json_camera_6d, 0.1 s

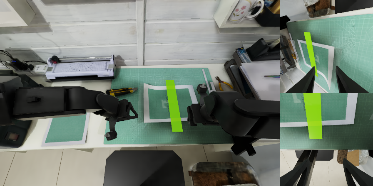R 222 107 477, -1 49 87, 100 -1 1, 63. L -32 97 512, 65 40 65, -76 27 59, 39. Base. Camera 614, -1 -49 -87
{"right": {"position": [0.222, 0.107, 0.477], "rotation": [-0.011, -0.873, 0.488, 1.000, -0.007, 0.011], "gripper": 0.063}, "left": {"position": [-0.032, 0.097, 0.512], "rotation": [-0.055, 0.877, -0.477, -0.761, 0.272, 0.589], "gripper": 0.039}, "base": [0.000, 0.000, 0.000]}

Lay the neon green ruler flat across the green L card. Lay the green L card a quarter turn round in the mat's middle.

{"done": true}
